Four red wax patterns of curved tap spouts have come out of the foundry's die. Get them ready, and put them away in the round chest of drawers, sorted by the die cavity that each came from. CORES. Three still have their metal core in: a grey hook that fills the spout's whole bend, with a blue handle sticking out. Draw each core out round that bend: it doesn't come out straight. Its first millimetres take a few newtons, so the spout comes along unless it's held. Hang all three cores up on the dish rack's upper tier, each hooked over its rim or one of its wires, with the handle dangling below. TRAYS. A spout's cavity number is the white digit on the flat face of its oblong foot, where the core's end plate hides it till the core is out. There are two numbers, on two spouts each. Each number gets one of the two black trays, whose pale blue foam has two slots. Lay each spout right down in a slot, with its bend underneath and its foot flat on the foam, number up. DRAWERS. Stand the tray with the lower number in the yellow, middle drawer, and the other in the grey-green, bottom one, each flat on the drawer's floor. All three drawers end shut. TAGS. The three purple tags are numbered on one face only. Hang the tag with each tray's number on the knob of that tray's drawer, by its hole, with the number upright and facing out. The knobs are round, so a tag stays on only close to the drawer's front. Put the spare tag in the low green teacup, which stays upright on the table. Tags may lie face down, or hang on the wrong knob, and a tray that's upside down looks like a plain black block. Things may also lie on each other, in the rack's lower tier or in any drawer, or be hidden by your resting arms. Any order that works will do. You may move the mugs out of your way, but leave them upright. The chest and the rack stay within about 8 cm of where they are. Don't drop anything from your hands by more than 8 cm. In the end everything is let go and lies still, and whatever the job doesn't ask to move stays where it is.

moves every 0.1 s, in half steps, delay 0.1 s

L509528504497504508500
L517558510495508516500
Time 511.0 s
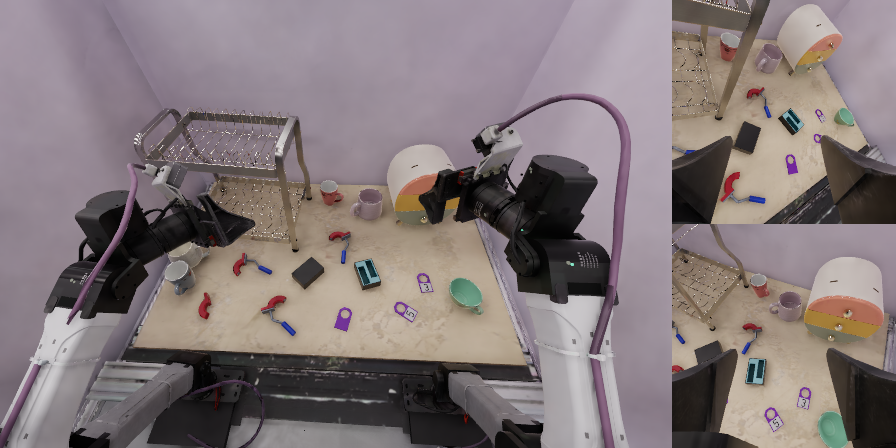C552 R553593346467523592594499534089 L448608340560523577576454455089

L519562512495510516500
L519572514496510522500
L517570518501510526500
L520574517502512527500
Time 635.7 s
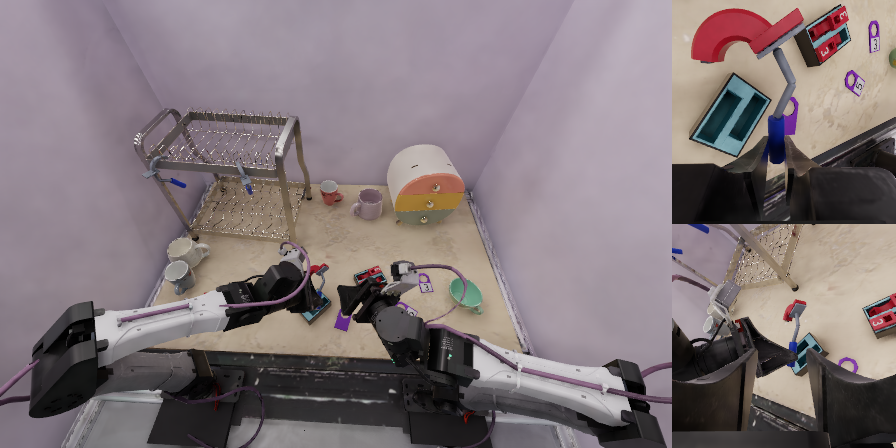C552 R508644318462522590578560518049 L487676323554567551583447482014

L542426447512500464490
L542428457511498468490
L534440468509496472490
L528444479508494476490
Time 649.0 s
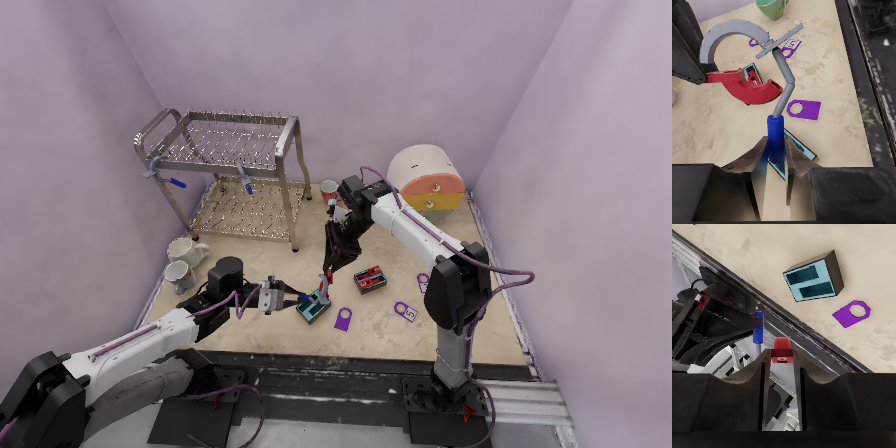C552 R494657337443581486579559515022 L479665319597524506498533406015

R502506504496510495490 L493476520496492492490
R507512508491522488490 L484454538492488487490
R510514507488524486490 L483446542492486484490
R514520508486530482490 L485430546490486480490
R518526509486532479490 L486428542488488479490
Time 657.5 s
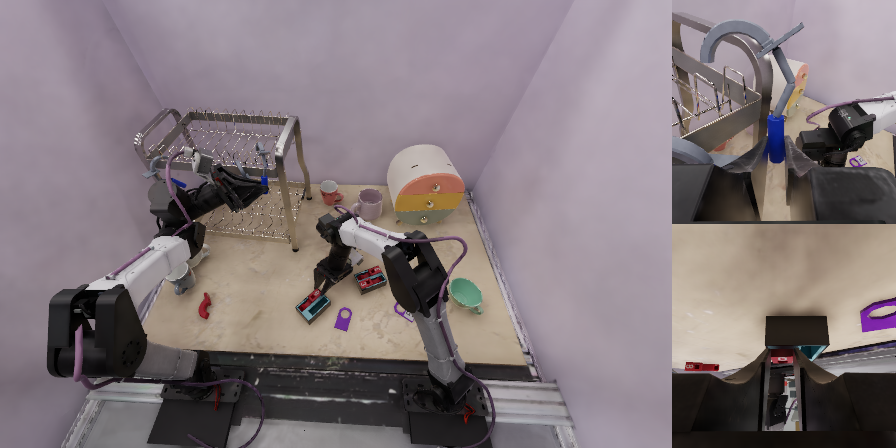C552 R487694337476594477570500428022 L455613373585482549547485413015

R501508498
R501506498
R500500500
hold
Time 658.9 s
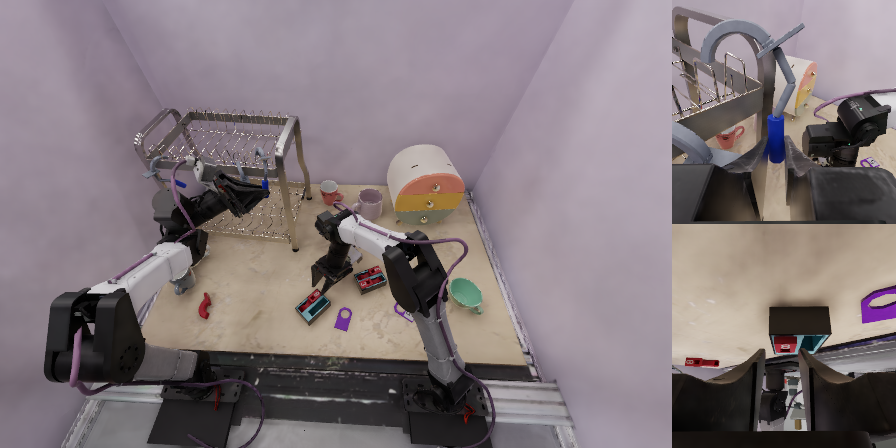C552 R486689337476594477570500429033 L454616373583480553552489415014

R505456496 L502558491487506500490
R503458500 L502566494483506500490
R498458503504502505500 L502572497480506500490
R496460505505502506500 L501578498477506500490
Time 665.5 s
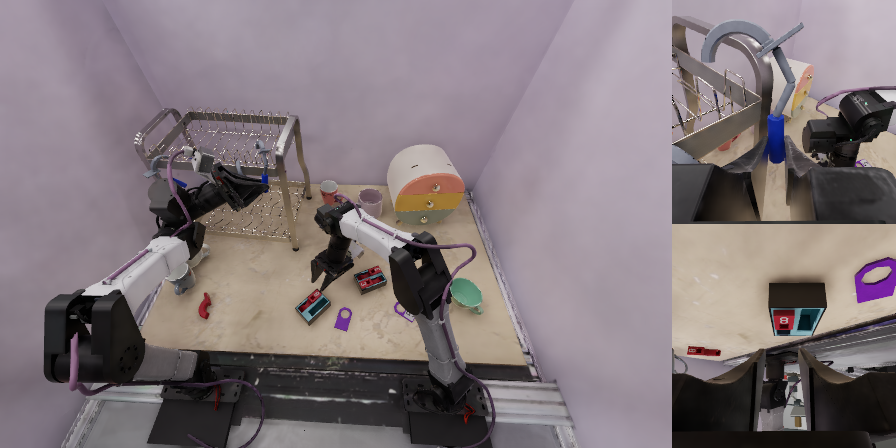C552 R487683337476594477570501429033 L455612374584482552550486415015

L500506500
L500504500
hold
hold
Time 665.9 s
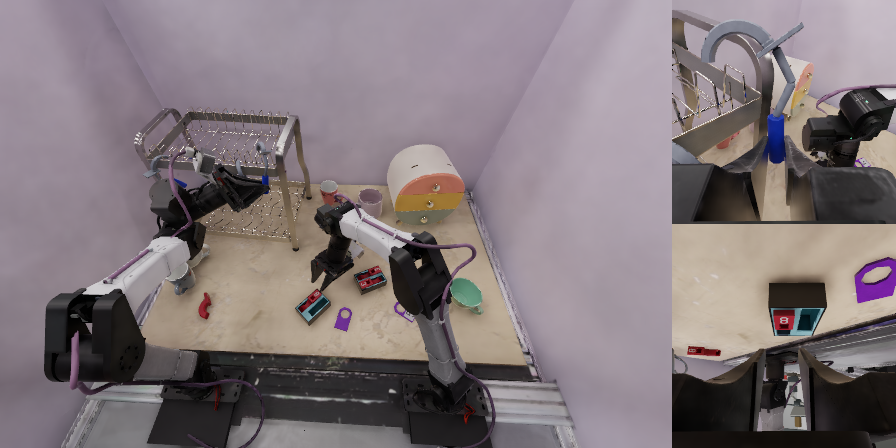C552 R487683337476594477570501429033 L455613374584483552550485415015

hold
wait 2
L498506499
L494512498503498500490
L495522496
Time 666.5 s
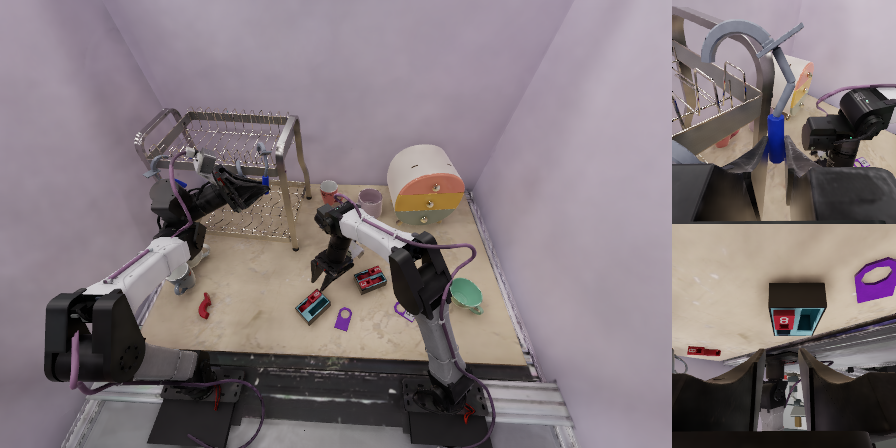C552 R487683337476594477570501429033 L455615373584484552550483415015

L495524496507498500490
L496530499
L497538500
L496546502
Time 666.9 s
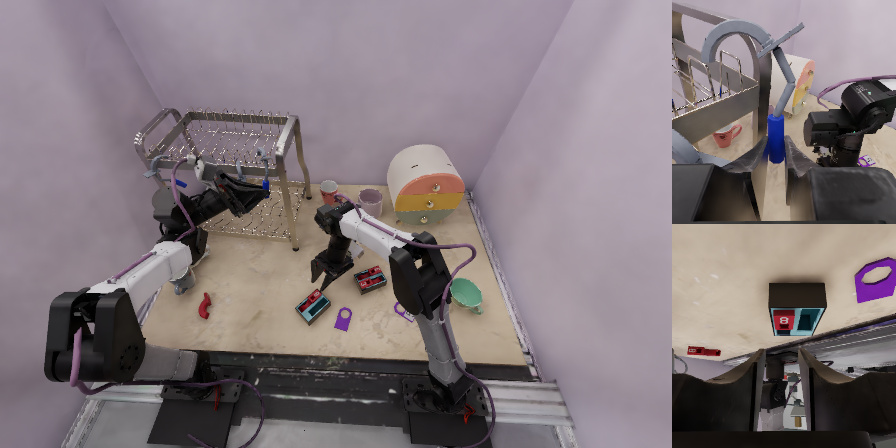C552 R487683337476594477570501429033 L455619373584483552550486415015

L496538502
L497520500508498499490
L498516499511498498490
L499512502511500498490
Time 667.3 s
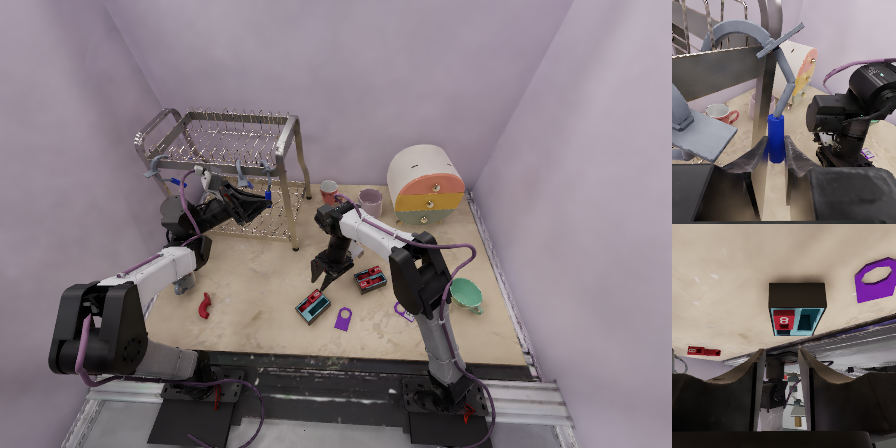C552 R487683337476594477570501429033 L454626373584485553551482415015

L498508503513500500490
L493506510513500502490
L487508510514502505490
L484508511512502507490
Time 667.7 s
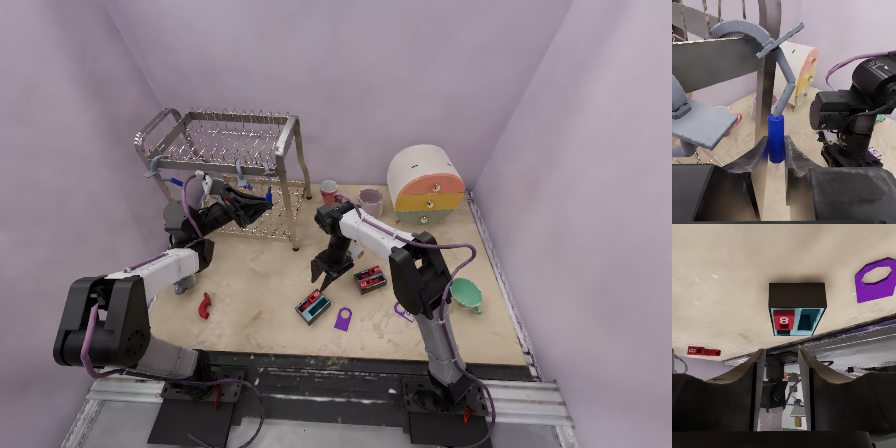C552 R487683337476594477570501429033 L454628373584483552550487415014

L483510512514504508490
L486510512516504509490
L486510515517506510490
L490510513513506510490
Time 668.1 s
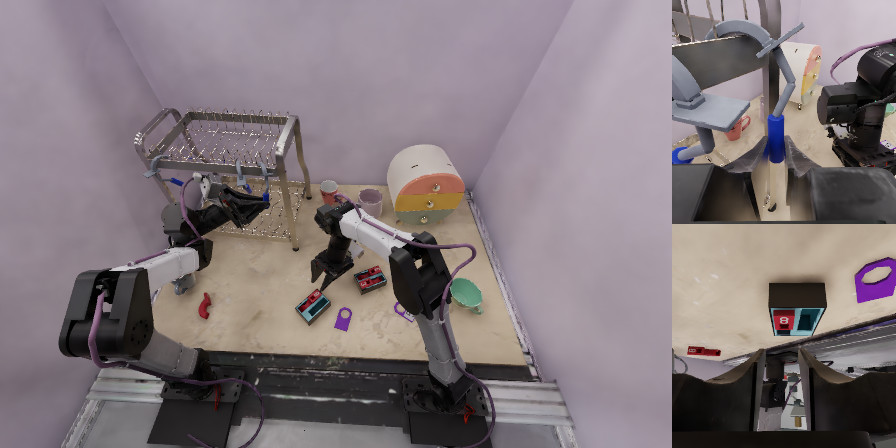C552 R487683337476594477570501429033 L452629374585481550550497413015

L493508510505506506490
L495506506
L499504504
L499504504
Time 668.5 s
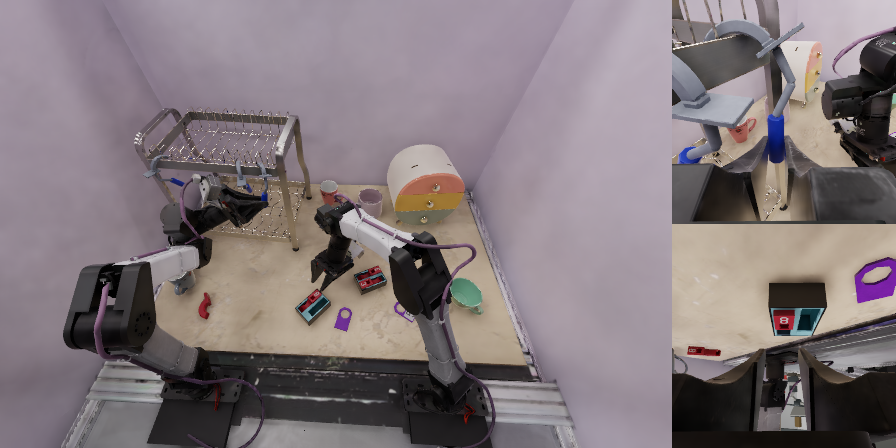C552 R487683337476594477570501429033 L451629375586481547549503413015

L501504506
L501504506
L501504506
L500504503
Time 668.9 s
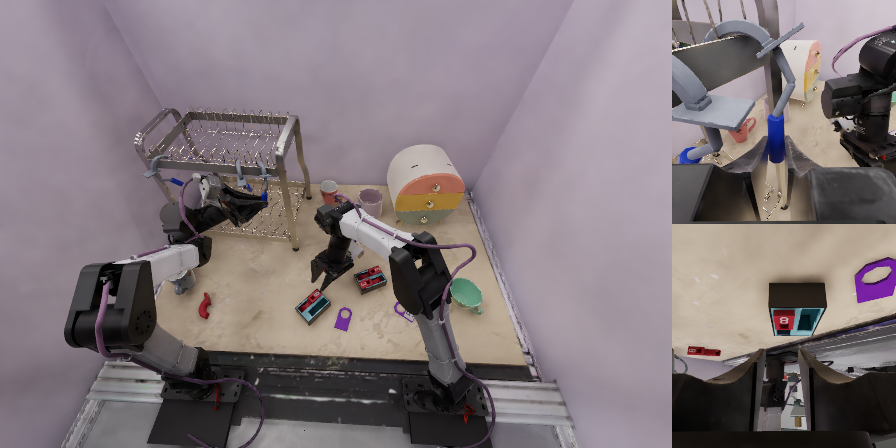C552 R487683337476594477570501429033 L451629376587482546548504412015

L500504503
L499504502
L499504502
L499504502
L499504502
L499504502
L499504502
L499502502498498499527
L499502502498498499527
L500502500500498500524
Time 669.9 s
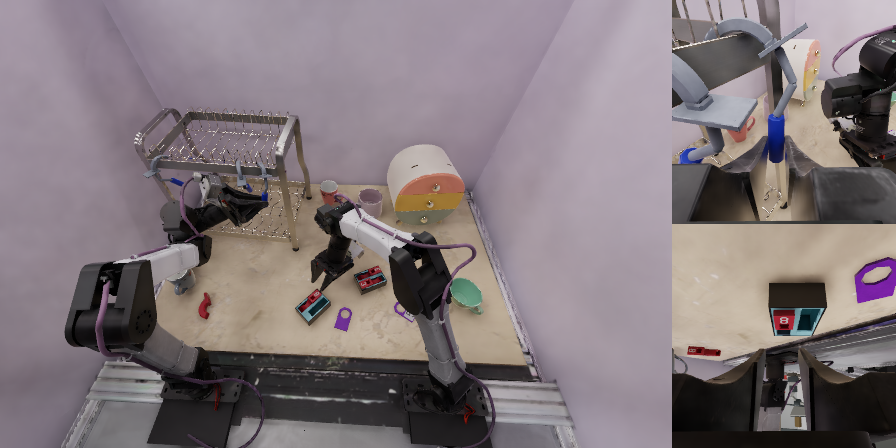C552 R487683337476594477570501429033 L451630376587483546547501412027

L500488497508498499500
L500484497513498500500
L501482496513498500500
L501484496512498501500
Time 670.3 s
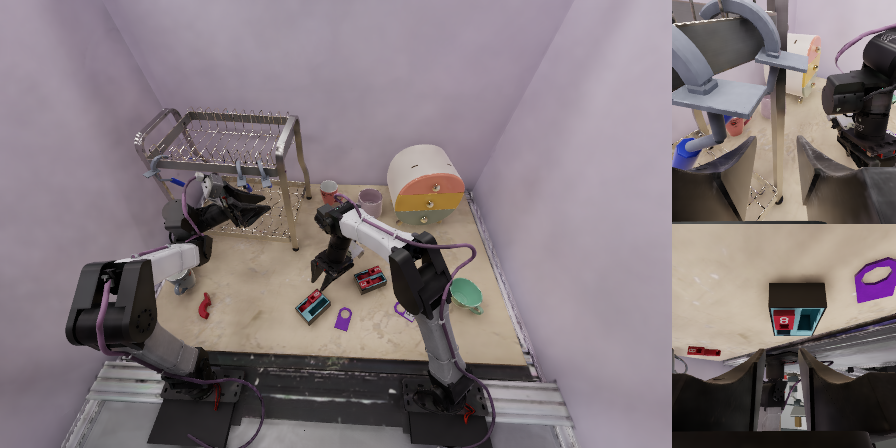C552 R487683337476594477570501429033 L450631377587484547548499412040

L501488496510500500500
L501490496507500500500
L501492496
L502496497
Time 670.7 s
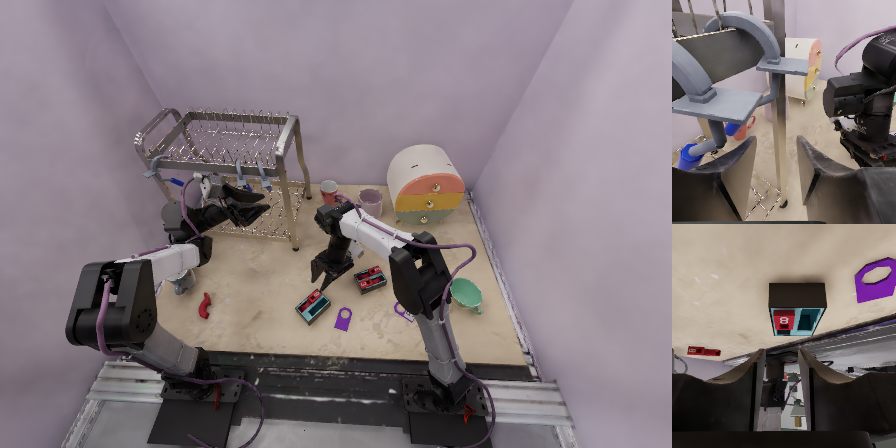C552 R487683337476594477570501429033 L450630376586482547548502412040

L501498498
L486502489
L467506480
L453510472497498500500
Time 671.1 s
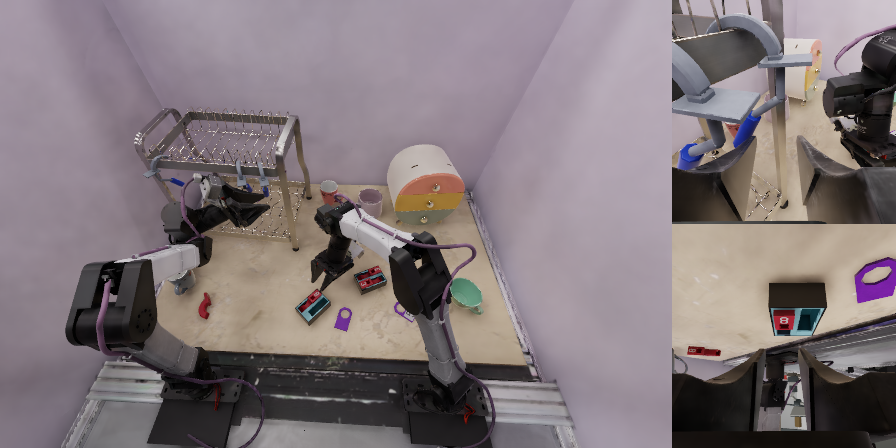C552 R487683337476594477570501429033 L450631376586482547549502413040

L450508467497500500500
L456512465490496503500
L461520466485490504500
L462536467475482504500
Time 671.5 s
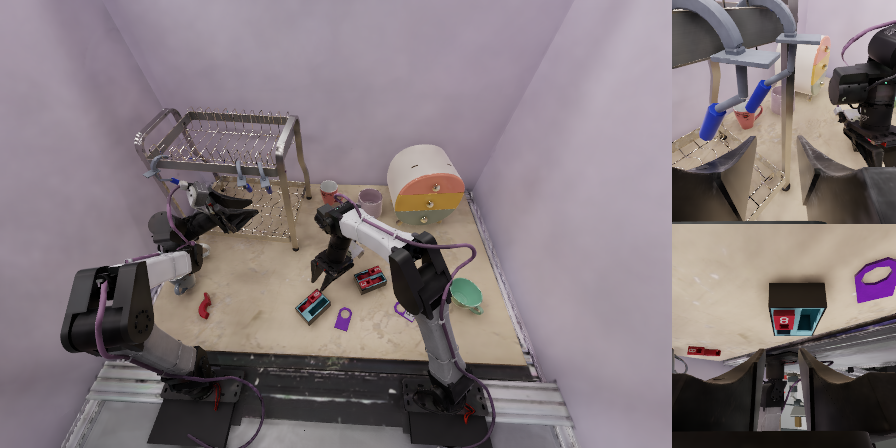C552 R487683337476594477570501429033 L441633373583483553554499416040

L462554471466476505500
L460572477461470506500
L454586481455464506500
L454592478452462507500
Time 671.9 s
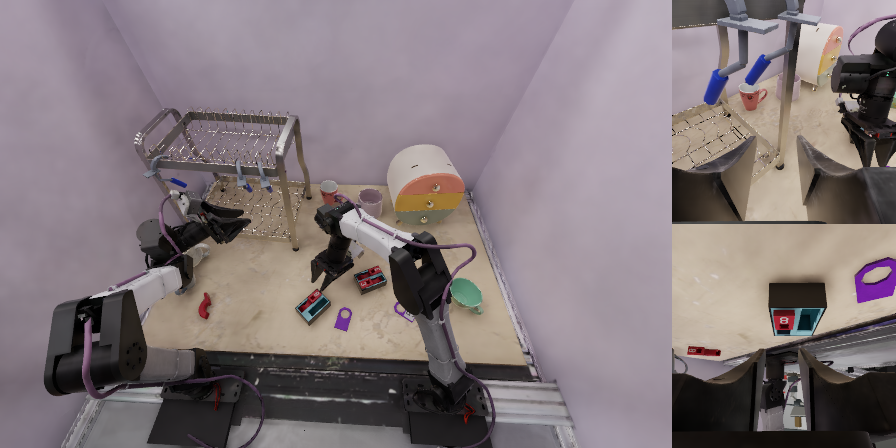C552 R487683337476594477570501429033 L435638367575492565564491424040

L452596474451462508500
L453596470450462510500
L454596465448462509500
L454594461448462509500
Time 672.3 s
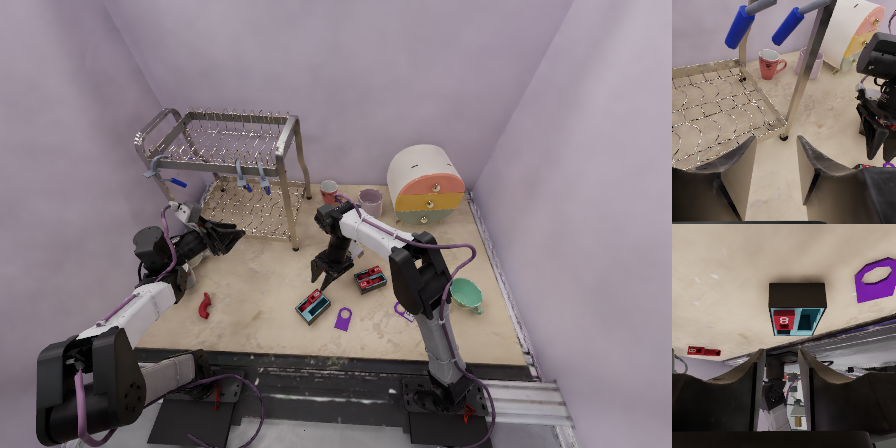C552 R487683337476594477570501429033 L430646363563505577577482438040

L455590456450462510500
L453586452449464512500
L453582450449464512500
L454578445449466512500
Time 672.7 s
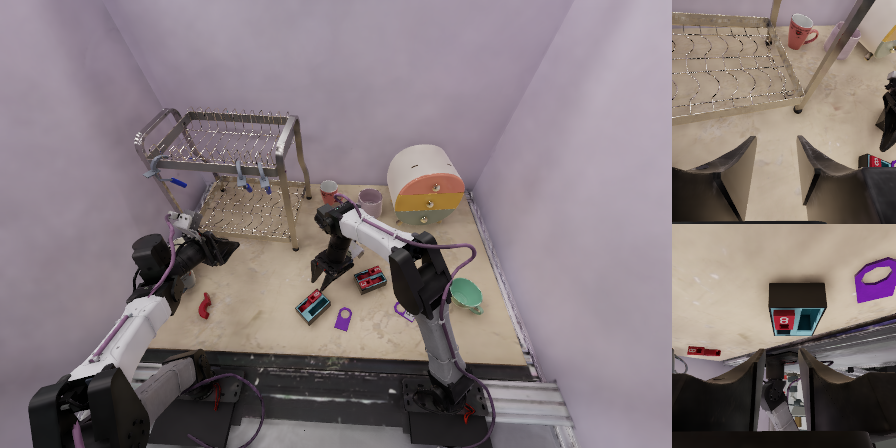C552 R487683337476594477570501429033 L424655358546523585588476459040

L453572442450466513500
L453564440450466513500
L453556440453466512500
L452548437455468514500
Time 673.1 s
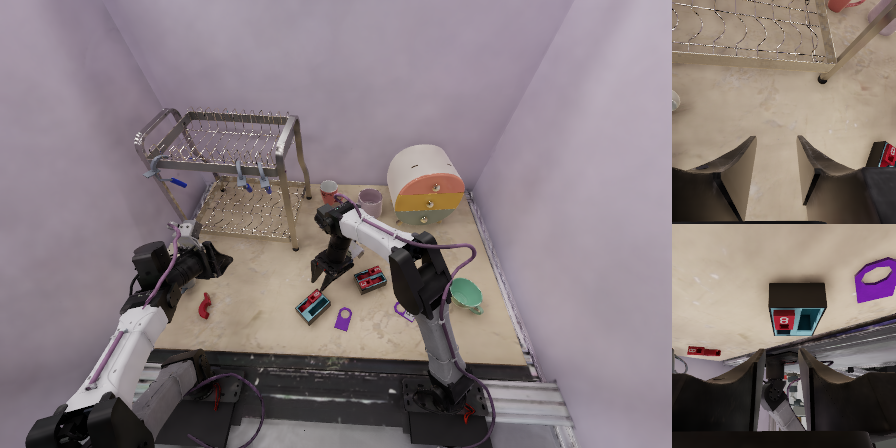C552 R487683337476594477570501429033 L417665351529544585595475481040

L452542437456468515500
L451540436456468515500
L452542434456468515500
L453546432456468512500
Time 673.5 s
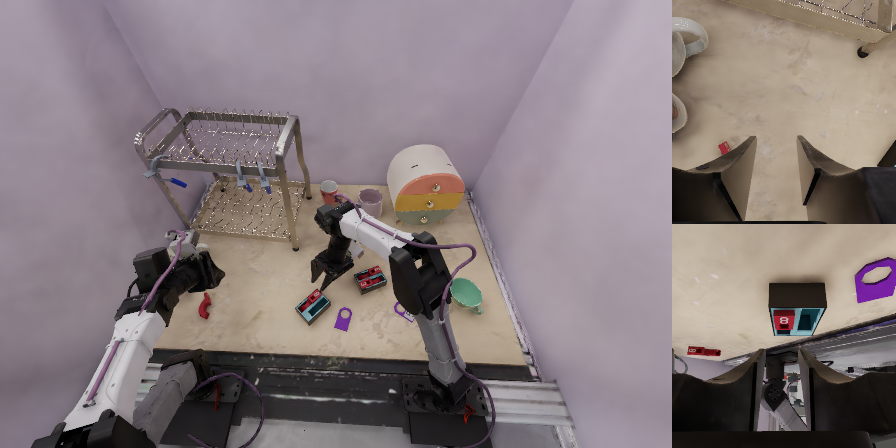C552 R487683337476594477570501429033 L409674341509565576598481504040

L454548431456468512500
L458546433460470510500
L466542439464472508500
L472538447468476506500
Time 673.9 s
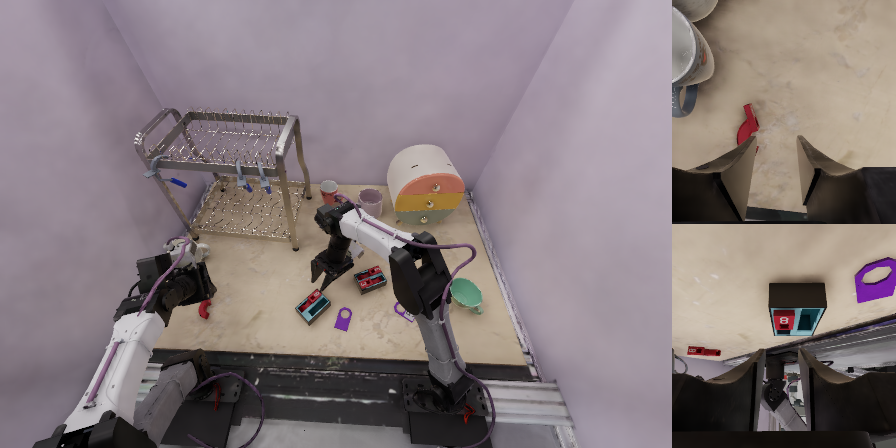C552 R487683337476594477570501429033 L404680333496576564598489519040

L483530460476482502500
L488532463477486500500
L492530464478488499500
L494532465480488497500
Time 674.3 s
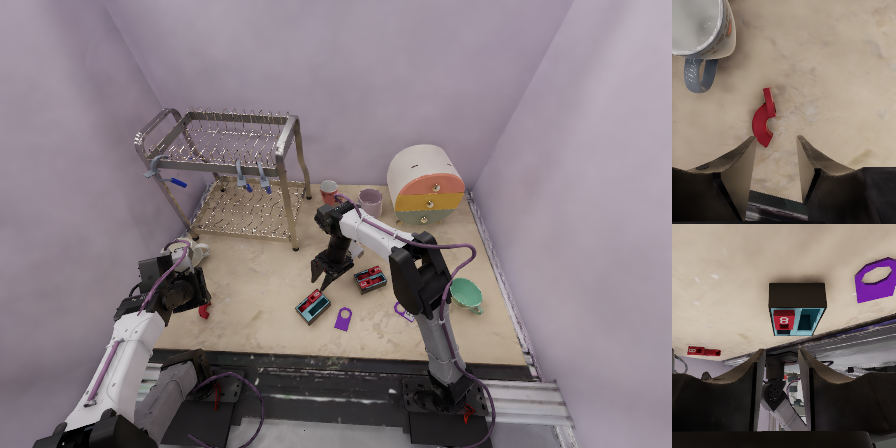C552 R487683337476594477570501429033 L400683328487582556596496529040

L495528466482488497500
L496526469484490498500
L498524473484490498500
L498522473484492498500
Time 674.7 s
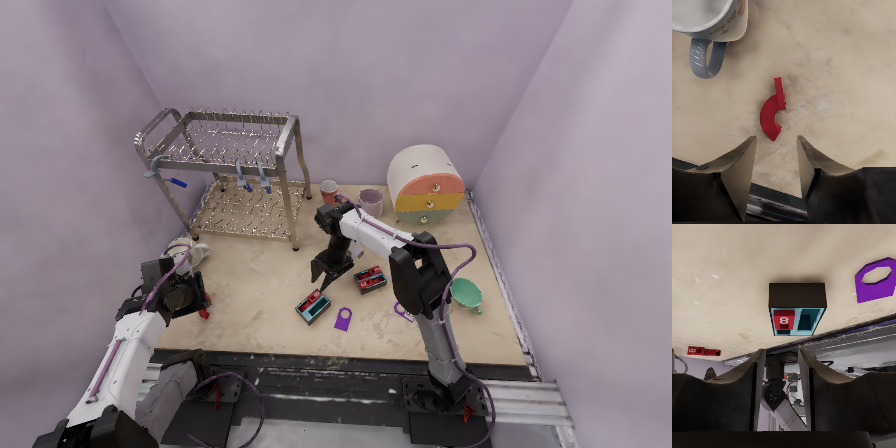C552 R487683337476594477570501429033 L398686326483584552594499533040

L499522474485492496500
L502520477486494495500
L504516481489496494500
L505512484489496494500
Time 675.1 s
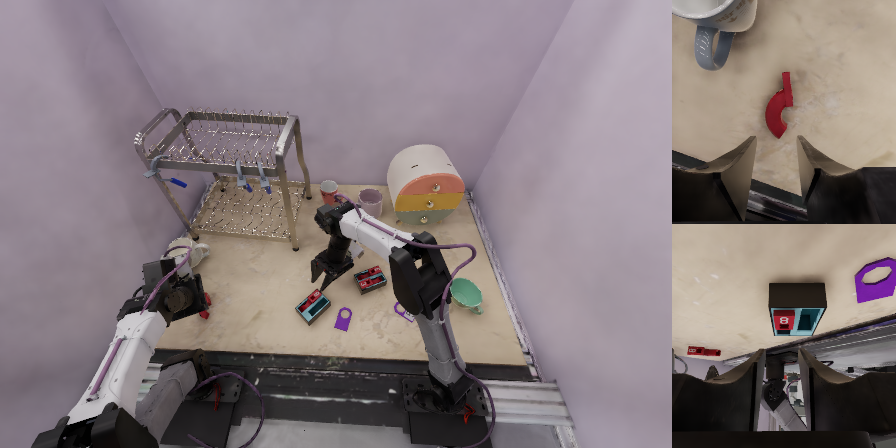C552 R487683337476594477570501429033 L398687324481585549594501535040

L505512486492498494500
L505512486492498494500
L507510488492498494500
L508510489492500494500
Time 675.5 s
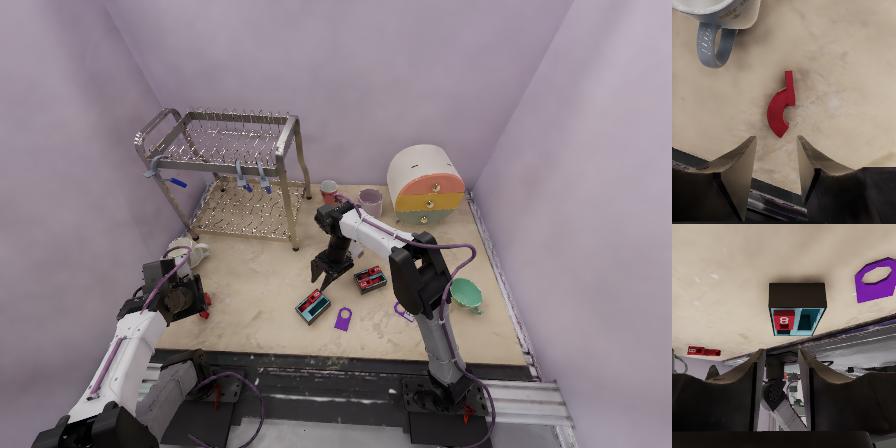C552 R487683337476594477570501429033 L397688323480586547593501536040

L509506492494500495500
L505502496
L504498501
L502496504
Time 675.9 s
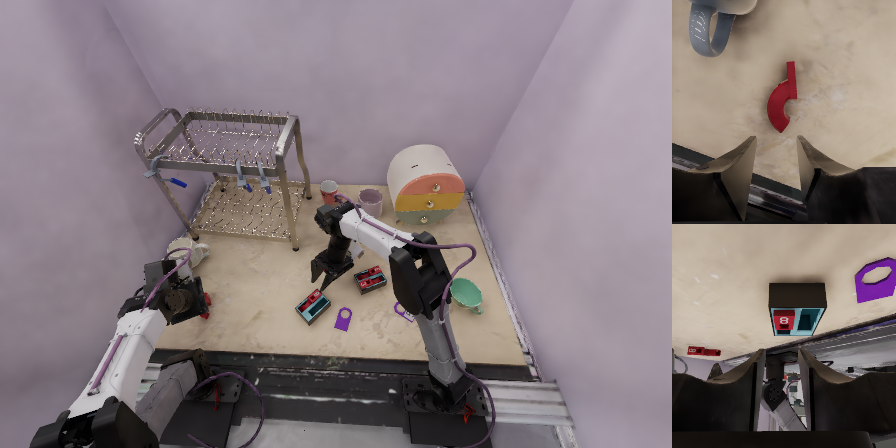C552 R487683337476594477570501429033 L398689321481588544593501537040

L502496504
L501496506
L501496506
L501496506
L501496506
L501496506
L499496504
L499496504
L499496504
L499496504
L499496504
L498496503
L499496504
L498496503
L496506512510502500500
L492518521517502498500
L489528524517502498500
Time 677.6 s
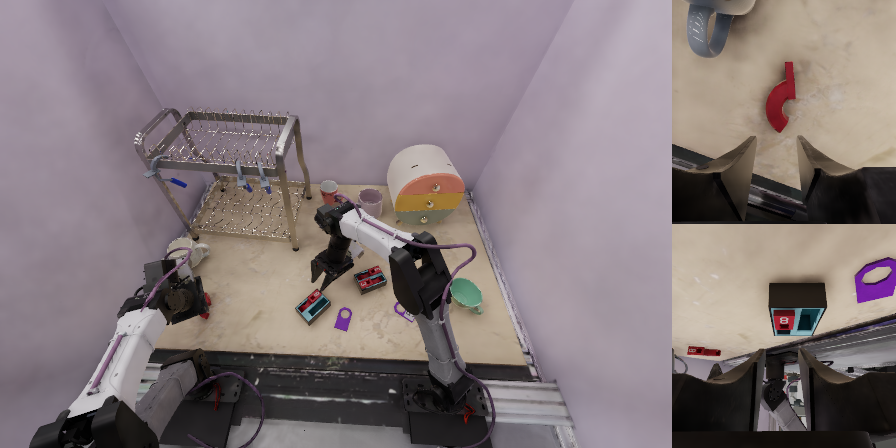C552 R487683337476594477570501429033 L398689323482587546593499537040

L490538520512502497500
L494540518507504500500
L494538518
L493538512
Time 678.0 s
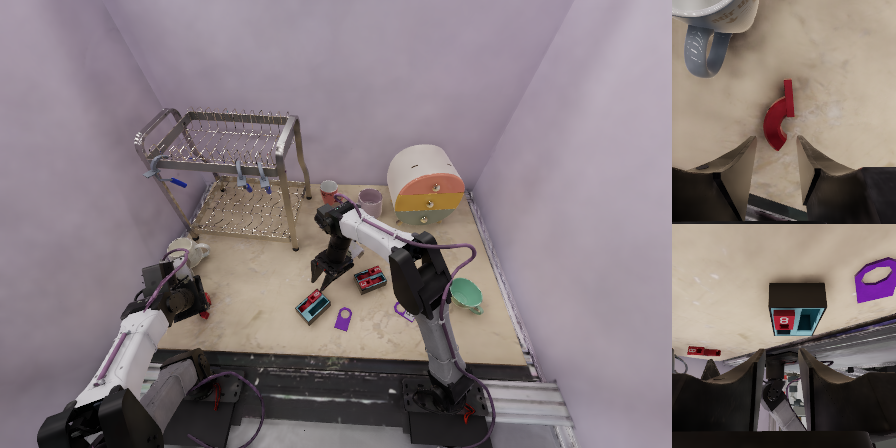C552 R487683337476594477570501429033 L397692326483585550592496538040

L494534511
L495530506
L497528498497500500500
L498528489494500501500
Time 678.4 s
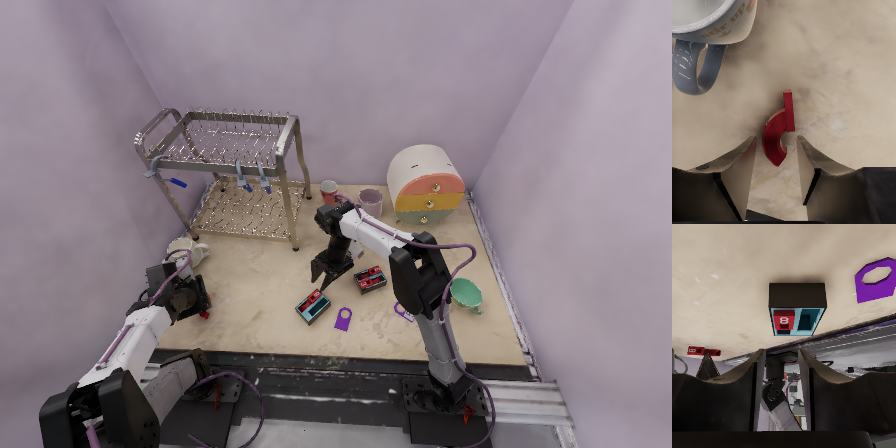C552 R487683337476594477570501429033 L396695328483584551593496538040

L499530482490498500500
L500528480490498500500
L499526482492498501500
L499522484494498501500
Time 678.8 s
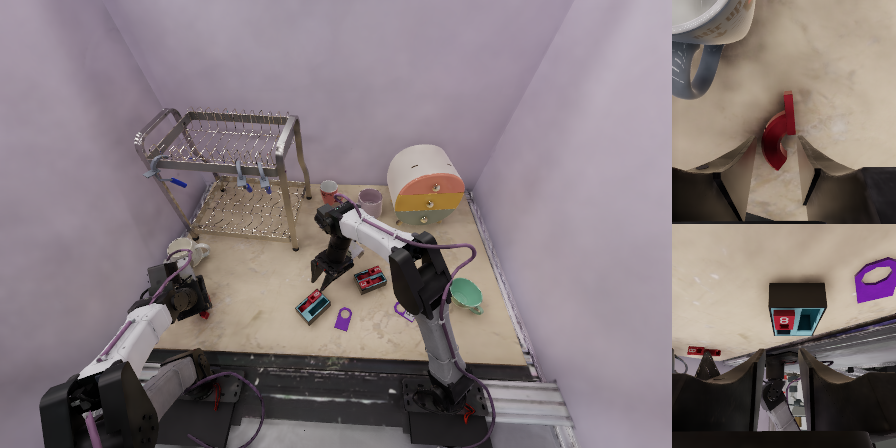C552 R487683337476594477570501429033 L396697328484585549592496538040

L499520484
L499520484
L499520484
L499518484
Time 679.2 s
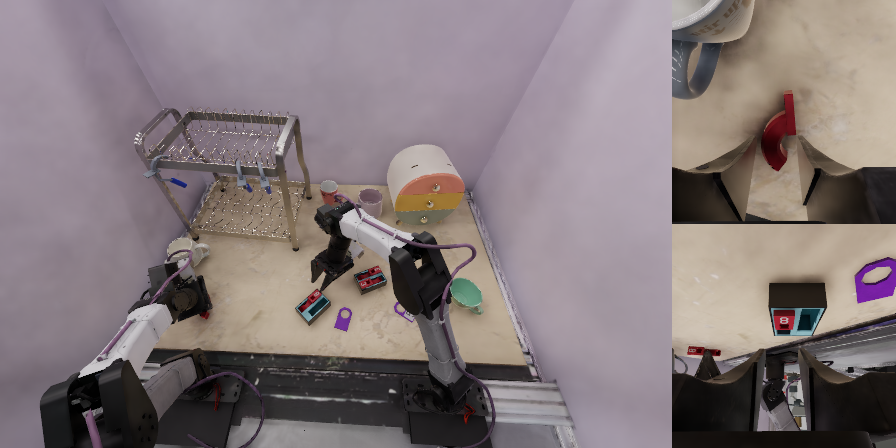C552 R487683337476594477570501429033 L396698327484586549592496538040

L497510490
L495504496
L496500499
hold
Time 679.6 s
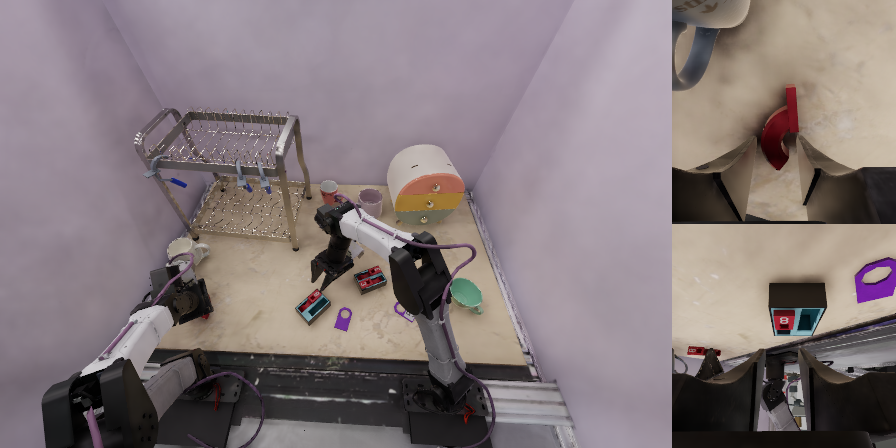C552 R487683337476594477570501429033 L396699326484586548592496538040

hold
hold
hold
hold
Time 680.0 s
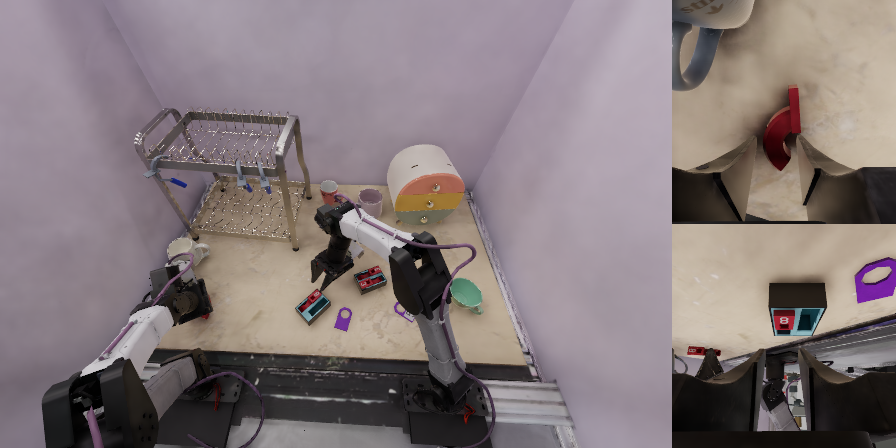C552 R487683337476594477570501429033 L396699326483586548592496539040

R507494510510488507500 L500500500500500500472
R517488520518478513500 L500500500500500500472
R521480526526468519500 L500500500500500500480
R524474528530464523500 L500500500500500500489
